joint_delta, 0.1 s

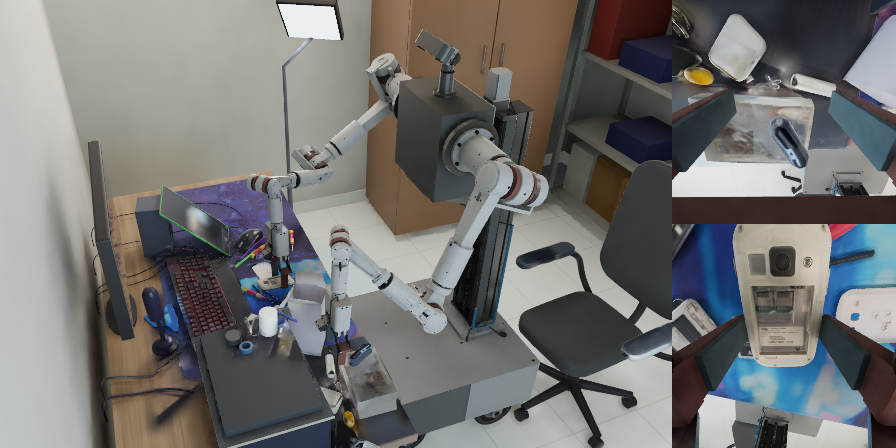R joints 153 -102 -125 -54 32 106 31, 524 15 55, 3 12 -99, 15 -98 -11, 62. L joints -115 -85 103 -113 -12 133 -18, 484 407 110, 5 1 -100, 0 -100 -1, 78. Camera 867 1476 1287, -28 -78 -56, -94 34 0

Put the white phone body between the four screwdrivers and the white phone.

R522471511567491461625486
